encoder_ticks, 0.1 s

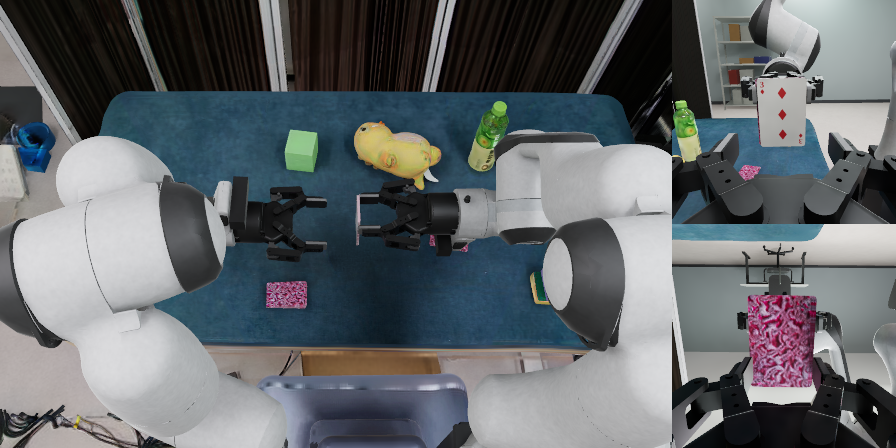R joints -9 -1 12 -153 90 90 -17, 355 22 290, -6 100 0, -100 -6 0, 53. L joints -19 -2 36 -156 -75 88 110, 350 100 260, 6 -100 -6, -100 -6 0, 80. Camera -165 51 1151, 50 2 -87, 5 -100 0
1945,2035,2181,305,3068,3067,1854,53,1835,2029,2462,273,1197,3050,3303,80

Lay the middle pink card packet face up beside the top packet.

1946,2035,2181,305,3068,3067,1854,40,1825,2058,2453,275,1164,3034,3325,80
